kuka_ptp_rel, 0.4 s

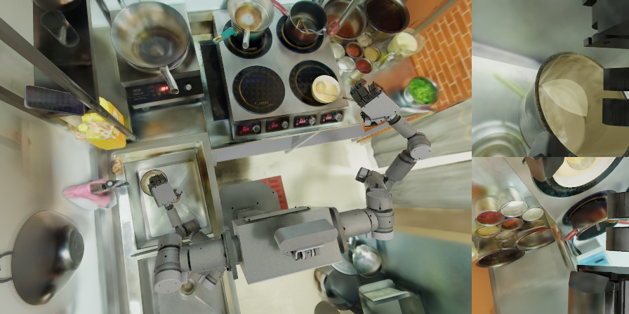R joints -70 53 -64 115 98 -62 88, 517 -521 571, 71 -33 -62, -71 -40 -59, 54, tips -60 -61 141, -73 -122 140, -49 -141 138, -6 -90 63. L joints -47 -118 -126 106 -139 -44 -11, 307 496 140, 4 25 -97, 76 62 19, 48, tips -57 82 129, -64 135 124, -42 161 129, -11 105 31. Camera 169 217 1399, 19 -13 -97, -18 -98 10

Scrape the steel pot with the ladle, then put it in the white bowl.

R: GRIP(55.4)
L: PTP_REL {A1 0.96, A2 1.12, A3 1.68, A4 1.35, A5 -1.40, A6 2.02, A7 0.54}
L: GRIP(50.1)
